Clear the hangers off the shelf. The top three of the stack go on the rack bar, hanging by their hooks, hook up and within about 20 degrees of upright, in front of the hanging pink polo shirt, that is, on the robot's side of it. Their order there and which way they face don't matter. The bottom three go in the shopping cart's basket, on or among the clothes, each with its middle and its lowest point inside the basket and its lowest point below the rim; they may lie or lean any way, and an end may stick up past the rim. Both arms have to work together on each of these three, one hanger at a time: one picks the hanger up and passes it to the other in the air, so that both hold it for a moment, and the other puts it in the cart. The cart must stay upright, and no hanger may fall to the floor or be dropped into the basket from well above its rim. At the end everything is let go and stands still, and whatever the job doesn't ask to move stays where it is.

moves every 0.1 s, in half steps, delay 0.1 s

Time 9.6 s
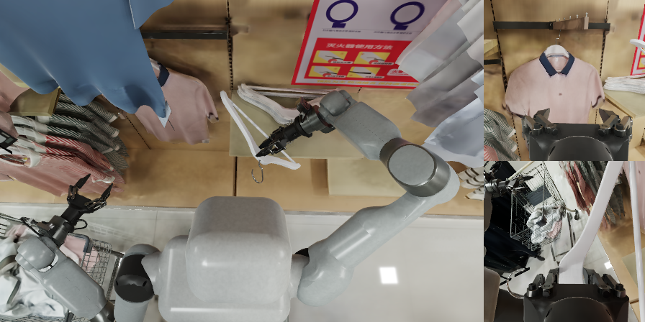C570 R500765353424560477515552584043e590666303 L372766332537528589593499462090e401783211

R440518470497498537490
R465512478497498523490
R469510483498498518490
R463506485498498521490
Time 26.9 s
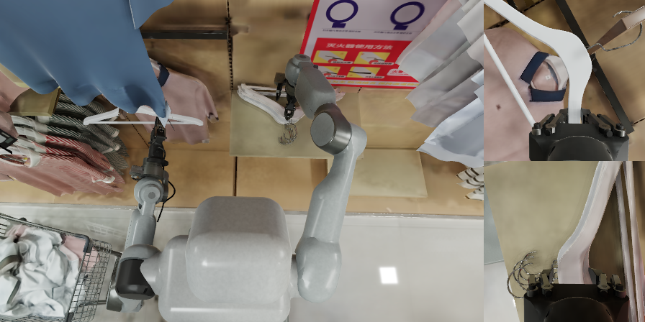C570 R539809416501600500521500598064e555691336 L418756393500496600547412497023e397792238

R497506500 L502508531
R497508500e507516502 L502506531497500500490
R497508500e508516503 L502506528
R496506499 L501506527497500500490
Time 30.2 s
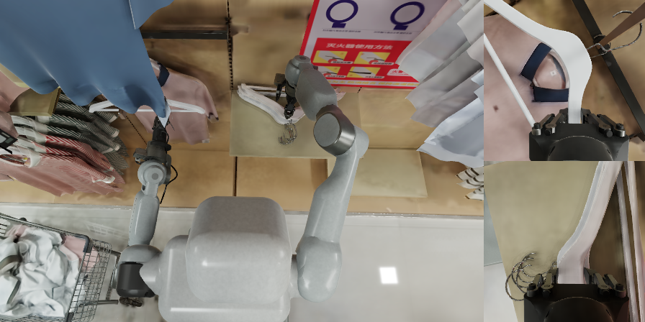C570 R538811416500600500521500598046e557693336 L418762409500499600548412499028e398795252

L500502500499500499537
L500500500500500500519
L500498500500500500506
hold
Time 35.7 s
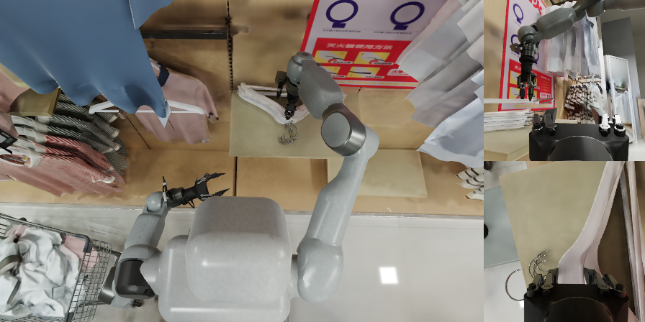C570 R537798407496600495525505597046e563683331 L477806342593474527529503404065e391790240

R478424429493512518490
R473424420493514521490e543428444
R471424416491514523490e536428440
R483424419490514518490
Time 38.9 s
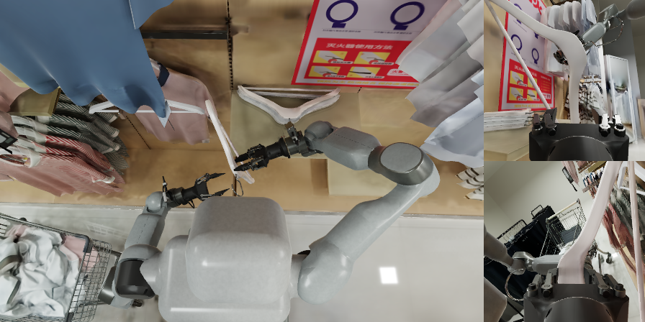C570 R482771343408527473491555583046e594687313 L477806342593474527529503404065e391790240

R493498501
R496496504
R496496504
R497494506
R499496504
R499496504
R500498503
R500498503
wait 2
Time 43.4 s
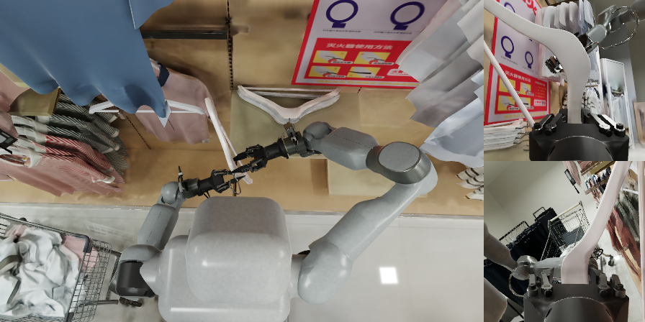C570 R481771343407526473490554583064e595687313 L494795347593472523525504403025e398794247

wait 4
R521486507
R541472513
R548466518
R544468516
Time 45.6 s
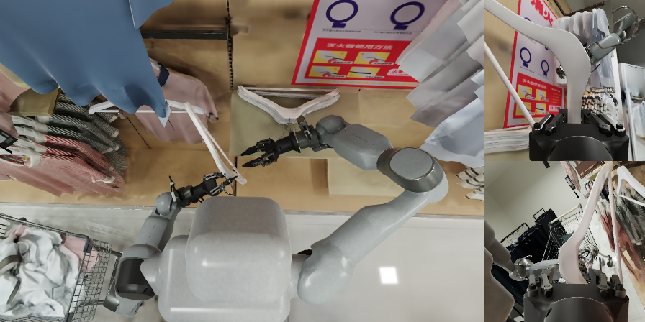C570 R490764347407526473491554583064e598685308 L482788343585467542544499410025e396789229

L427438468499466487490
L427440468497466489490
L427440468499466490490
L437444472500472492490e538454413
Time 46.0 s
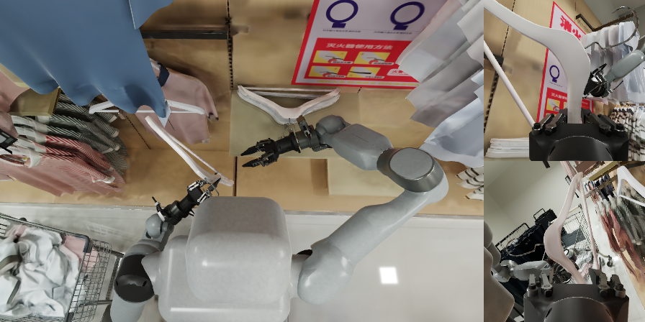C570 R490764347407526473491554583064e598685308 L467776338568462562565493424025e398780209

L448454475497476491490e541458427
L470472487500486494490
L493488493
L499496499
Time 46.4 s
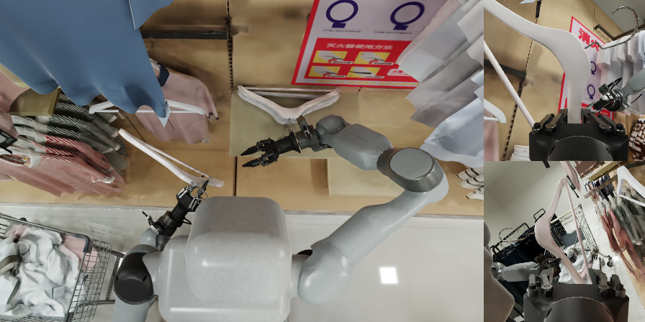C570 R490764347407526473491554583064e598685308 L460771334560460569572490432025e403774198

hold
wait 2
L491490508500496497490e499500501
L467472532496488487490e500502503
L436450557489480474490e498506507
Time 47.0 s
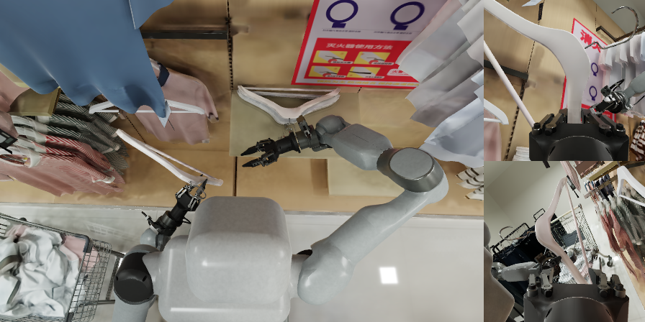C570 R490764347407526473491554583064e598685308 L457768337555459573575485435025e403774198

L410436574485474464490e498508510
L394434578481470457490e498510513
L389444575475470452490e500512514
L396458568472474449490e498514516
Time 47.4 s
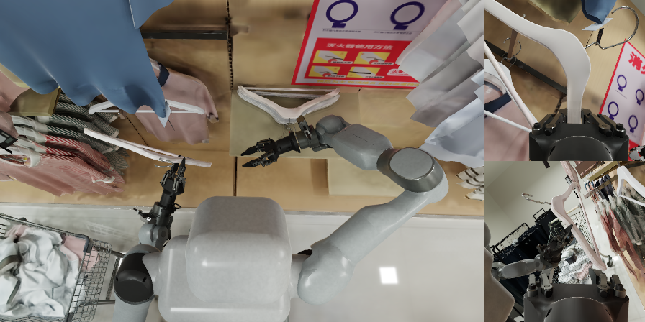C570 R490764347407526473491554583064e598685308 L434758354523460589576451458025e403776200

L414472555472482452490e500514517
L439486543471488456490e498514516
L460496531472492460490e498512516
L484498521478498469490e498510513
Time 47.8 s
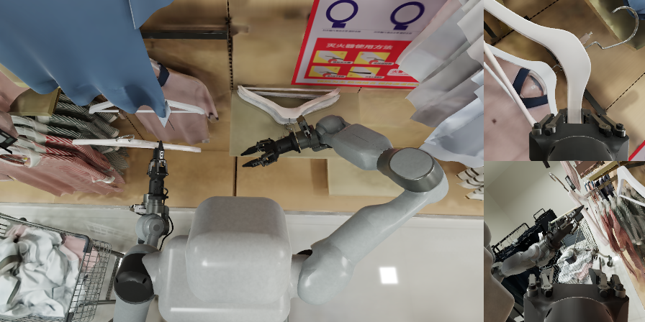C570 R490764347407526473491554583064e598685308 L419757364500478598557420482025e403778203

L497498514483502477490e498508510
L501496507490502487490e498504507
L501494501e499502501
L503496500
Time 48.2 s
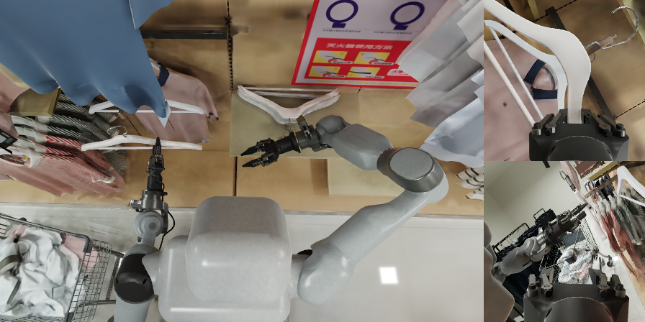C570 R490764347407526473491554583064e598685308 L418757366499487599547412489025e403779205

hold
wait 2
R506514506501498496500e494498506
R521546524504496482500e480494520
R545588551509494463500e460490536
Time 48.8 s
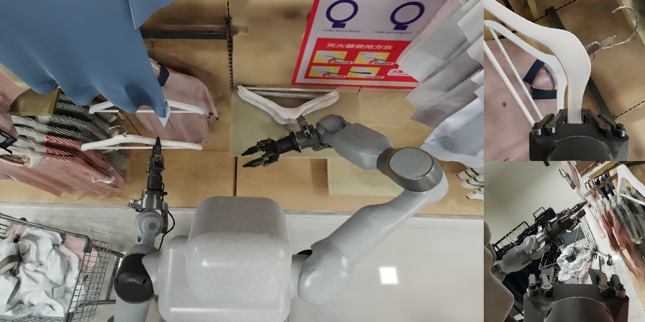C570 R492768348409531472492554584064e595685311 L418757366499487599547413489025e403779205

R570618580515492446500e441488552
R592630606519488434500e423488561
R610622633524488427500e407490568
R620600654528488425500e396494568
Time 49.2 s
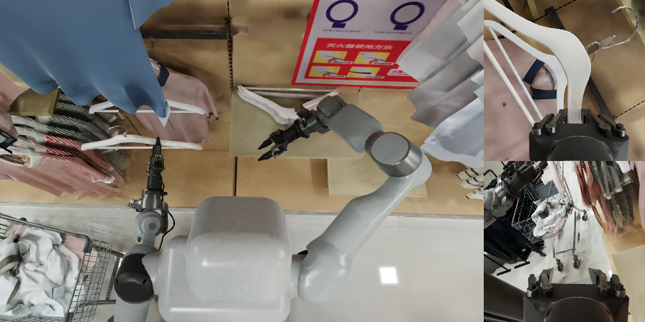C570 R512793368435571473508542590064e583683320 L418757366499487599547413489025e403779205

R621566667531488425500e390498562
R609530673533488428500e392502555
R587498667532490435500e398506544
R560478645529492447500e410510534
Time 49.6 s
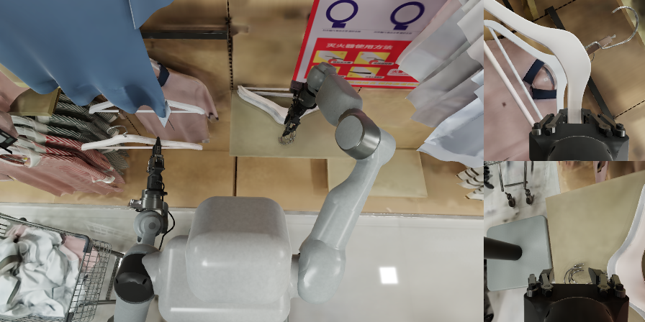C570 R537801402481598489517515597064e564682330 L418757366499487599547413489025e403779205

R534470612525494462500e430508523
R515478569516496479500e456504512
R504492530506498492500e480504505
R500502506
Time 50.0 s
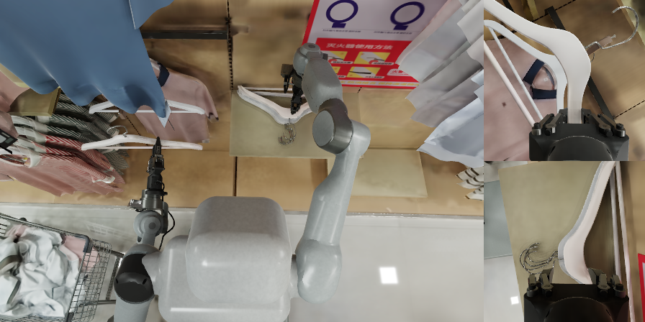C570 R543796417500600500515500599064e554683334 L418757366499487599547413489025e403779205

R497504500
R497502500
hold
R496502501
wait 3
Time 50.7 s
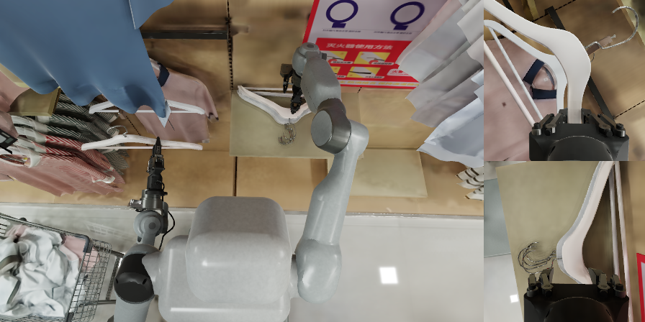C570 R542797417500600500515500599064e553684335 L418757366499487599547413489025e403780205

hold
R494510503 L500500506499500501490
R489520506 L500502511494500503490
R484528504 L500500514494500503490
R483528505 L500498514494500503490e479506521
R486524505 L500500514494500503490e479504521
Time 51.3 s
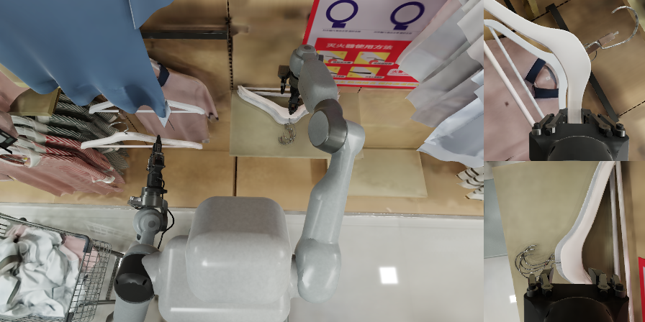C570 R540801418500600500515500599064e552687336 L418758369499491600549413493025e401781208

R487524504e506524506 L501498518496500501490
R487526504e508526506 L501498524496500501490
R484530504 L501500527494500503490
R491530506 L500504528494500503490
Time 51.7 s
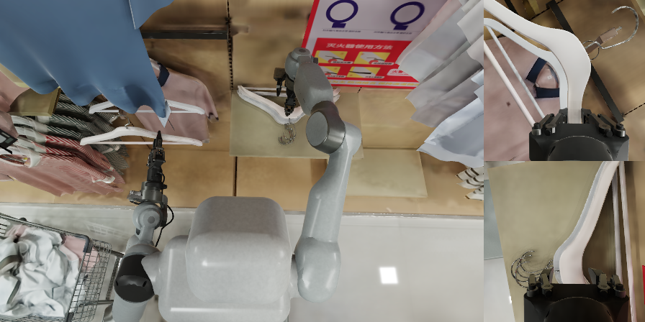C570 R537806419500600500515500599064e551691337 L418757373500495600551414496025e398783214

R493522504 L500502523
R494516503 L498502521497500500490
R496512501 L498504527
R497512500e514512500 L498502530497500500490
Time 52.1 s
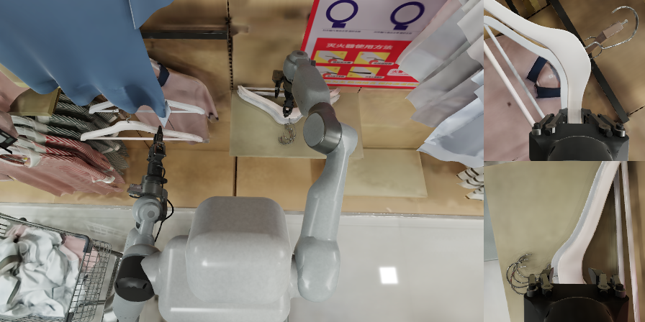C570 R537810420500600500515500599064e551695338 L418757378500497600551414497025e397786221

R497514500e514514500 L500504531
R499512499 L500502523
R504510499 L500504523497500500490
R503508500 L498506527
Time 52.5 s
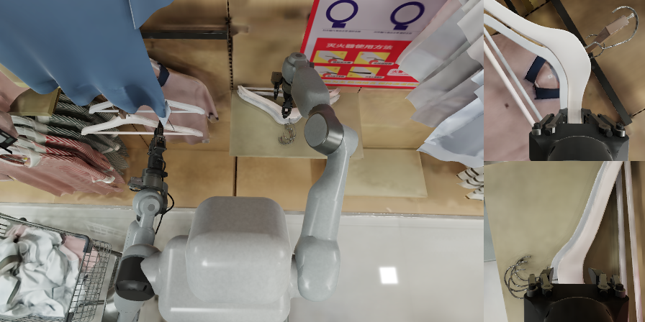C570 R536812419500600500515500599064e552697338 L419757383500499600552414499025e396789227

R503510500 L498502530497500500490
R503510500 L498504527
R501508501 L498502524499498499490
R501506501e513508499 L498506521
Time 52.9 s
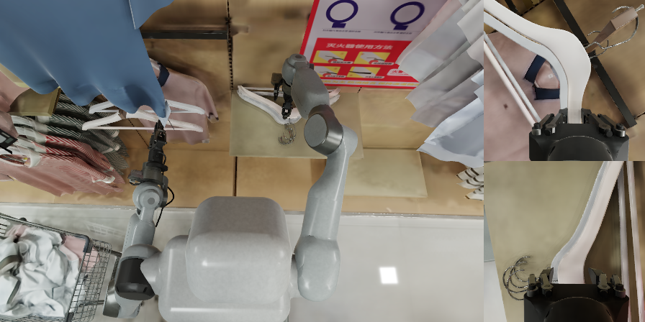C570 R536814420500600500515500599064e552699339 L419757389500500600551414500025e396791234

Re516508499 L500506520497500500490
L498506518
L498504516
L498508516
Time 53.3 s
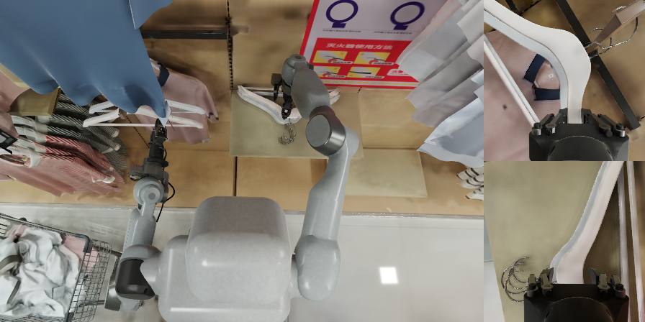C570 R536814420500600500515500599064e553700339 L419757392500501600552414501025e396792238

L498508516496500499490
L498506510
R501500499501500499460 L500506506
R500500500501500499460 L499512504
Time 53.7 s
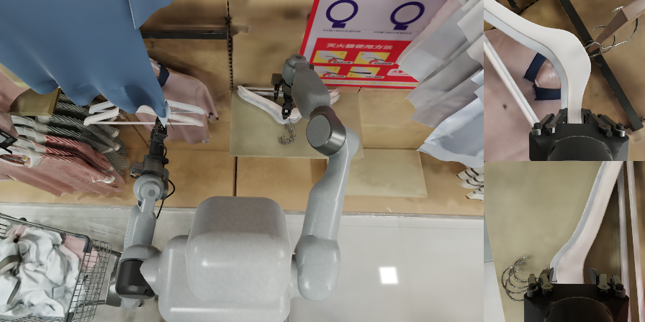C570 R536815419500600500515500599053e554700338 L419758394500503600551414502025e396792240

R499498501500500500460e510506499 L499512504
R500496503500500500460e510506499 L497512503
R497500500501500501460 L497514503
R501502499500500500460 L497514503
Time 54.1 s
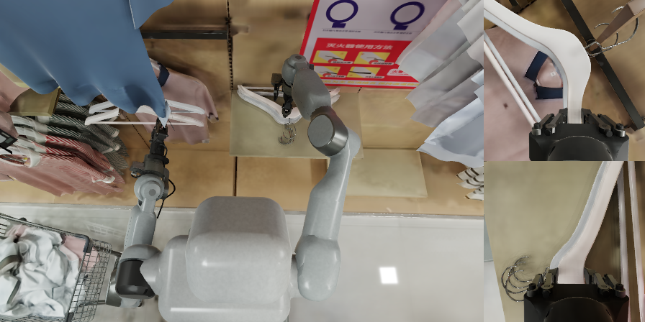C570 R536814419500600500515500599046e555700338 L419760395500502600551414502025e396792240

L499516501
L499514501
L497516500
L497516500
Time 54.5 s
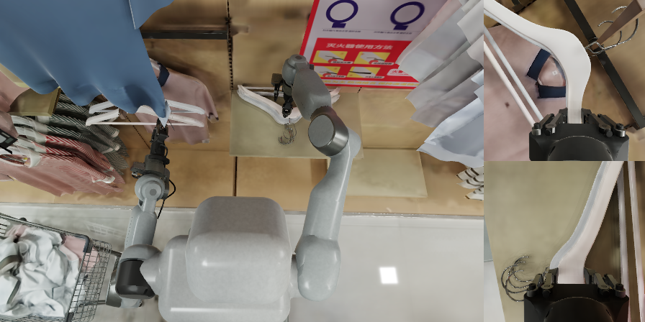C570 R536814420500600500515500599046e555700338 L419761395500502600551414502025e396792240

L499514499
L500508500
L499506501
L497504500
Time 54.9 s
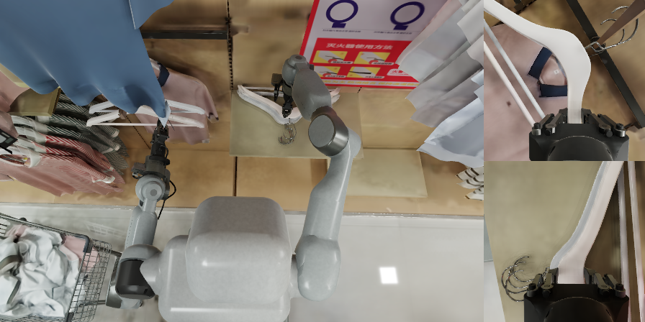C570 R536814419500600500515500599046e555700338 L419763395500503600551414502025e397792239

L497504500
L497504500
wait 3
L500502500500500500540
L500502500500500500540
L500502500500500500536
L500500500500500500517
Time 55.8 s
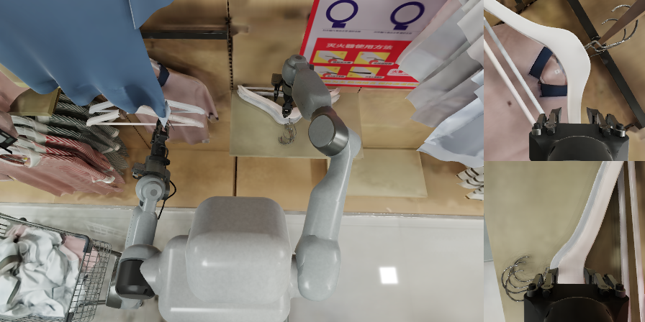C570 R536814419500600500515500599046e555700338 L419763395500503600551414502062e397792239

L500500500500500500505
hold
hold
hold
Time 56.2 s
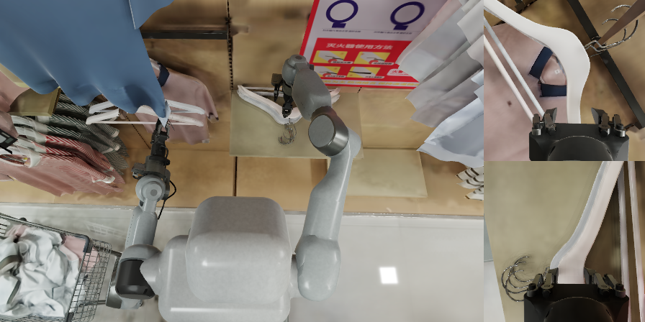C570 R536814419500600500515500599046e555700338 L419763395500503600551414502065e397792239

hold
hold
L500496494
L499492490
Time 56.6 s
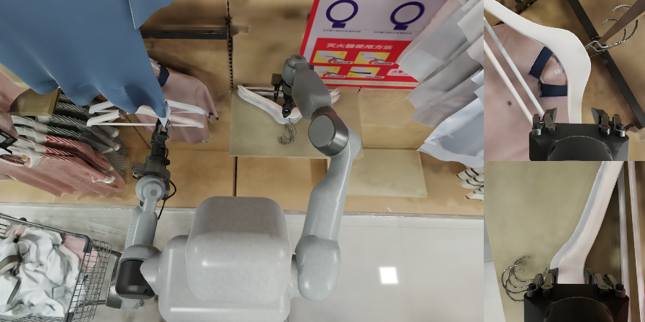C570 R536814419500600500515500599046e555700338 L419763395500503600551414503065e397792238

L500480475503500500500
L503472460504502501500
L506470460510504504500
L508470465517506506500
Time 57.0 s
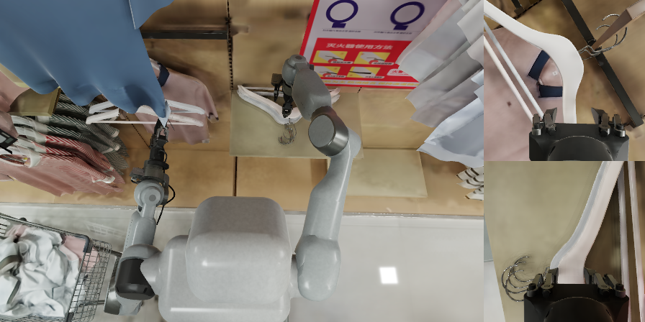C570 R536814419500600500515500599046e555700338 L419759388501499600552415498065e396790232

L509478472524506507500
L510482476528508512500
L510494482528508512500
L509496483528508512500
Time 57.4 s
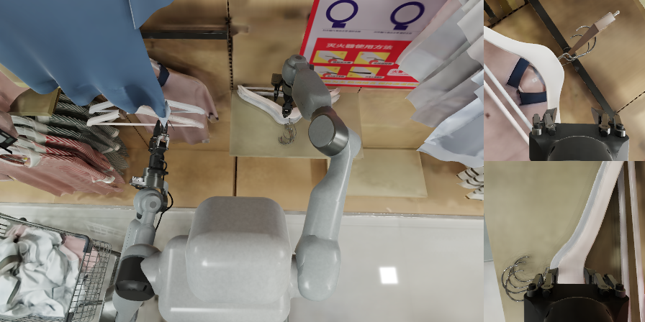C570 R536814419500600500515500599046e555700338 L421752383507477597558421477065e395788226

L512498483528510512500
L512496483530510510500
L510496485530510510500
L509494486528508512500
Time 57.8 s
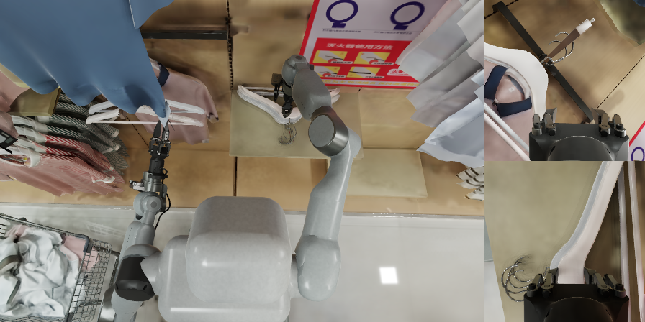C570 R536814419500600500515500599046e555700338 L424750378517456588561434456065e394787225

L509494489524508510500
L510494490521508507500
L504498496513504504500
hold
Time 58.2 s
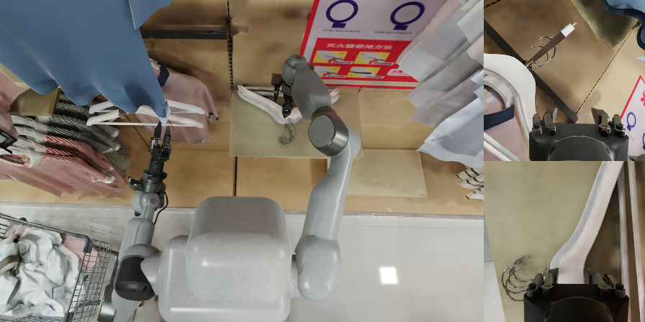C570 R536814419500600500515500599046e555700338 L425748376524445580562445444065e394788228

hold
hold
hold
hold
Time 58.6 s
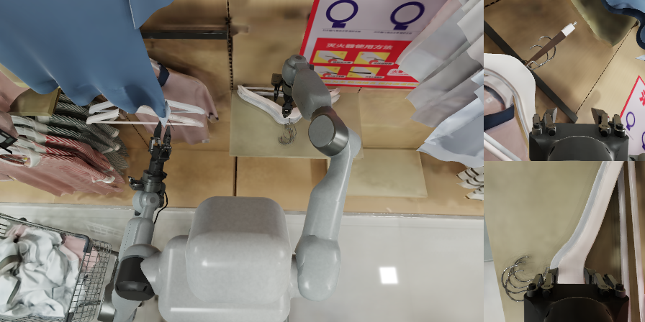C570 R536814419500600500515500599046e555700338 L425749376524445580562445444065e394788228

hold
L511506497501502504500e500500503
L544526491508508517500e498502510
L587558480514518531500e497504520
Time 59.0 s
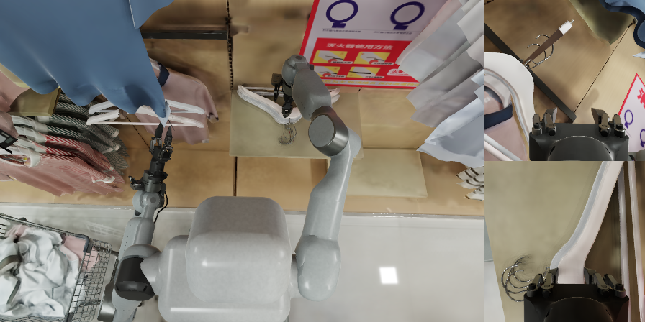C570 R536814419500600500515500599046e555700338 L433752374533444576564455438065e393788230

L622598465516528545500e495506527
L645634442518540553500e494506531
L648664420516548554500e494506534
L636682401513550554500e494506534
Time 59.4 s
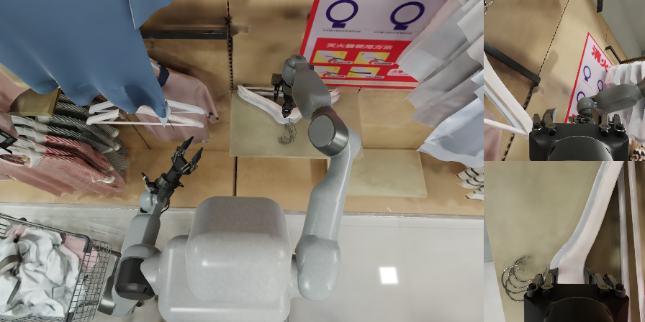C570 R536814419500600500515500599046e555700338 L460775361569452554555486418065e392789235

L606676394508548548500e494504528
L569646405504542538500e495502521
L535592441503526523500e498502516
L509534480500508508500e498500507
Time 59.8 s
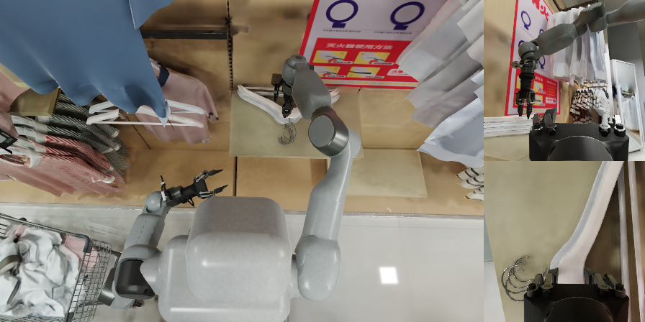C570 R536814419500600500515500599046e555700338 L477805342592473528530503405065e391790240

L500506497
hold
hold
hold
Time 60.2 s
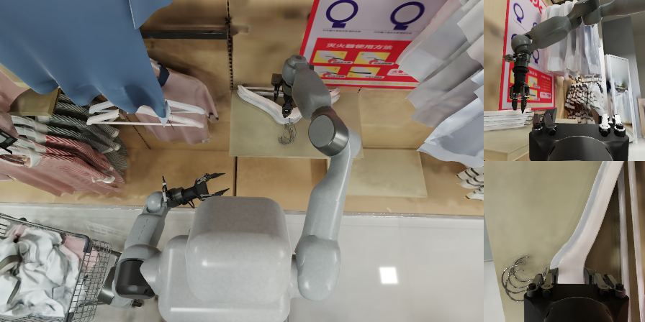C570 R536814419500600500515500599046e555700338 L477806342593474527529503404065e391790240

hold
hold
hold
hold
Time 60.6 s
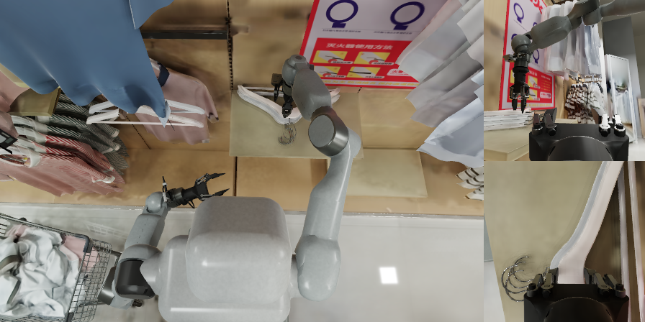C570 R536814419500600500515500599046e555700338 L477806342593474528529503404065e391790240

hold
hold
hold
hold
hold
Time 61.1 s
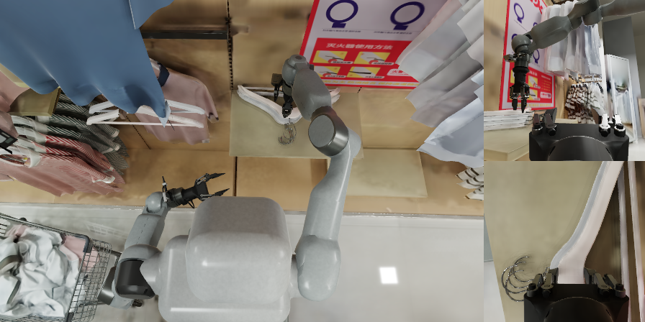C570 R536814419500600500515500599046e555700338 L477806342593474528529503404065e391790240

hold
hold
hold
hold
hold
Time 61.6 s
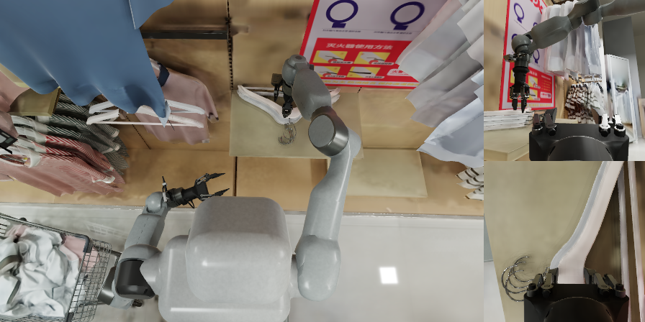C570 R536814419500600500515500599046e555700338 L477806342593474528529503404065e391790240

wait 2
R499478496
R500458492
R497436480500502503490
R495428469497504506490
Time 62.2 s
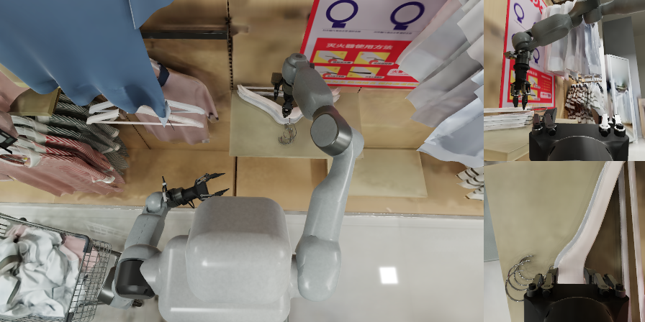C570 R536808417500600499516501599046e558695336 L477806342593474528529503404065e391790240

R487426449494508511490
R481426438493512515490
R477426422490512518490
R476426415490514521490
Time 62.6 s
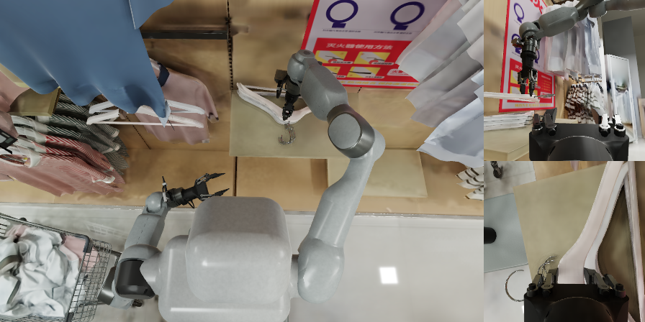C570 R532794403490599493523509597046e567683329 L477806342593474528529503404065e391790240

R476426412488516522490e549432444
R477426413488516522490e538430441
R486428416488514517490
R483428414488514517490
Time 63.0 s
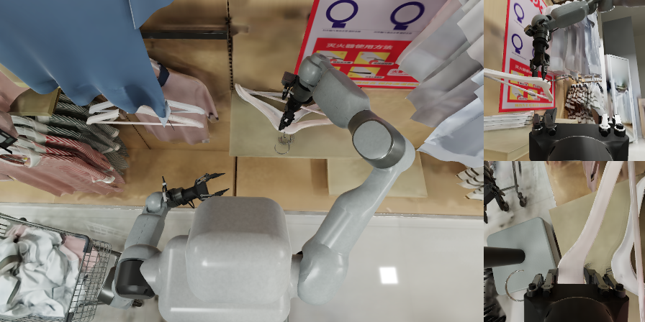C570 R526780385474595486531523592046e577671318 L477806342593474528529503404065e391790240

R477430413488514520490
R474432413488514522490e533448431
R470448426491512525490e521454441
R475464440494508520490
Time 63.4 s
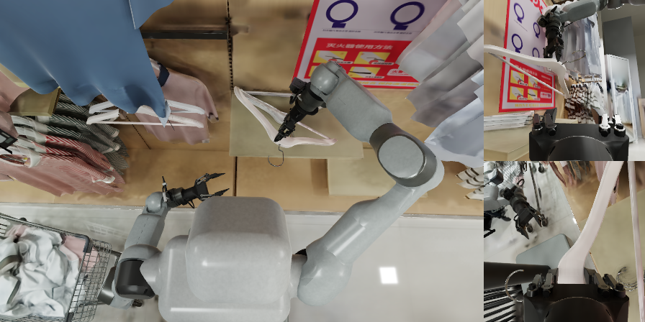C570 R520768368457588481535536586046e585665307 L477806342593474528529503404065e391790240

R481480460496504515490
R469490468497502523490
R452498465497500531490e509498489
R440506461497498537490e507506499
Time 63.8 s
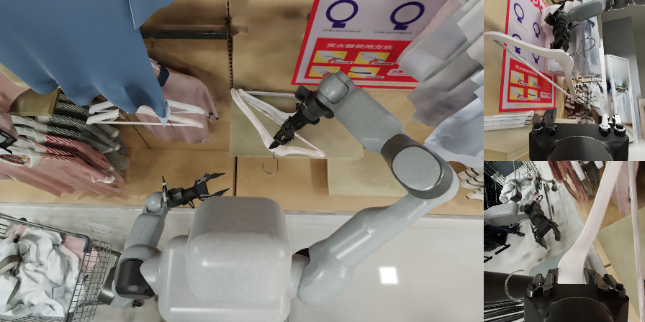C570 R512764360441578479529545585046e590665302 L477806342593474528529503404065e391790240

R447518465497498531490
R441518465497498537490
R438516465495498538490
R437516467495498538490
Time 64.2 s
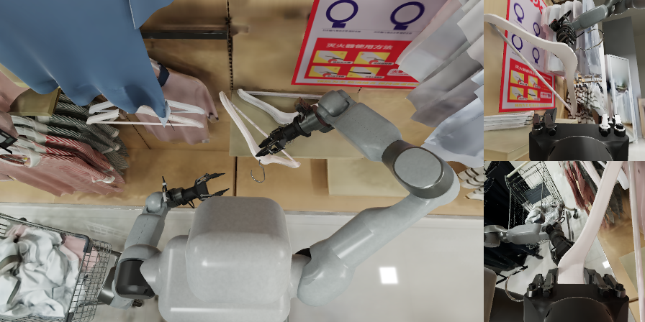C570 R498767353422558477513552585046e594672304 L477806342593474528529503404065e391790240

R440516470497498537490
R464512477497500523490
R471510481497500517490
R463504485498498521490
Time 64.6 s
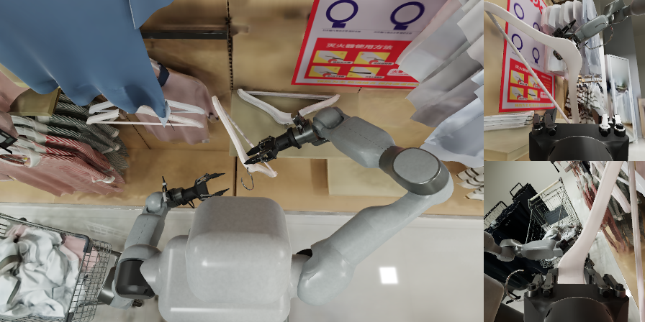C570 R491769349414545476504553584046e597680307 L477806342593474528529503404065e391790240

R465510481497498520490
R475508486498500516490
R480504488498500513490
R482504490498500510490
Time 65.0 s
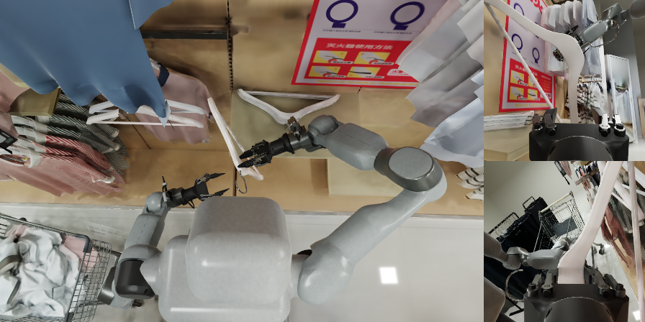C570 R485770346410534474497554584046e597686309 L477806342593474528529503404065e391790240

R485502493500498508490
R486502494500498508490
R486502494498500507490
R486502494498500507490
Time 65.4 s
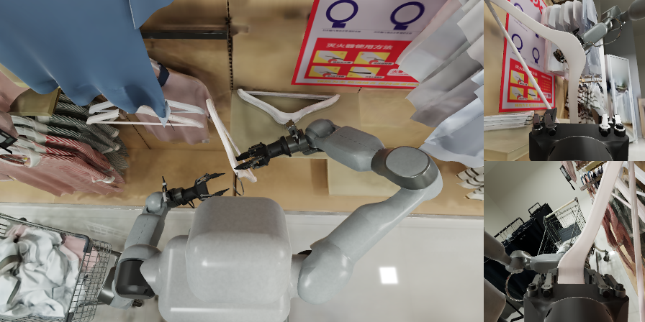C570 R483771345408529474493554584046e597689311 L477806342593474528529503404065e391790240

R486500494500500508490
R490502496
R494500497
R497498500
